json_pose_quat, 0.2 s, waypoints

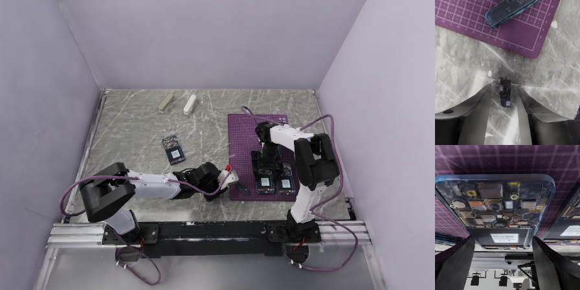R 222 -220 26, -20 1 -98, -2 -100 0, 71. L 161 -25 35, 22 -67 -71, -95 -30 -1, 33. Camera -181 10 954, 52 -3 -85, -1 -100 3
{"right": {"position": [0.222, -0.220, 0.026], "rotation": [0.002, -0.995, 0.012, 0.102], "gripper": 0.071}, "left": {"position": [0.161, -0.025, 0.035], "rotation": [0.223, 0.746, -0.547, 0.308], "gripper": 0.033}}

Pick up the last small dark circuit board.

{"right": {"rotation": [0.001, -0.995, 0.013, 0.102], "gripper": 0.030}, "left": {"position": [0.156, -0.016, 0.017], "rotation": [0.213, 0.752, -0.550, 0.293]}}
